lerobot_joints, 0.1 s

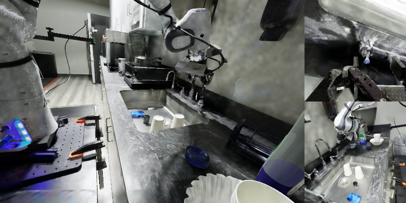R joints 0 23 -1 -114 31 163 -49, 713 -8 145, 45 15 -88, -33 94 -1, 57. Camera 205 -476 299, 42 82 -39, 90 -41 11
{"j1.pos": 0.2, "j2.pos": 23.3, "j3.pos": -0.9, "j4.pos": -114.3, "j5.pos": 30.5, "j6.pos": 162.9, "j7.pos": -48.6, "grip.pos": 65}

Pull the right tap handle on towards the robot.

{"j1.pos": 0.9, "j2.pos": 12.1, "j3.pos": -3.7, "j4.pos": -120.4, "j5.pos": 26.7, "j6.pos": 157.2, "j7.pos": -45.2, "grip.pos": 64}
